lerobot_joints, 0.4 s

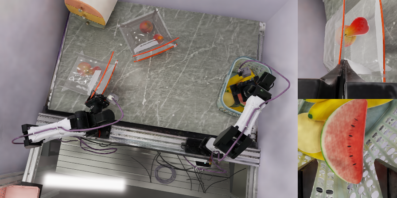R joints -26 89 72 -55 -11 -55, 293 -446 128, 36 4 -93, 48 -86 15, 91. L joints -67 29 33 -60 -65 -2, 172 289 181, 93 13 -36, -18 -67 -72, 2. Camera -52 -11 1371, 19 3 -98, 17 -99 0
{"right_j1.pos": -26.5, "right_j2.pos": 88.9, "right_j3.pos": 72.1, "right_j4.pos": -54.8, "right_j5.pos": -11.5, "right_j6.pos": -55.1, "right_grip.pos": 99, "left_j1.pos": -66.5, "left_j2.pos": 28.6, "left_j3.pos": 33.4, "left_j4.pos": -60.0, "left_j5.pos": -64.5, "left_j6.pos": -1.7, "left_grip.pos": 2}

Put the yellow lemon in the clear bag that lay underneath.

{"right_j1.pos": -27.1, "right_j2.pos": 91.4, "right_j3.pos": 71.2, "right_j4.pos": -53.5, "right_j5.pos": -13.2, "right_j6.pos": -55.8, "right_grip.pos": 99, "left_j1.pos": -66.5, "left_j2.pos": 28.6, "left_j3.pos": 33.4, "left_j4.pos": -60.0, "left_j5.pos": -64.5, "left_j6.pos": -1.7, "left_grip.pos": 1}
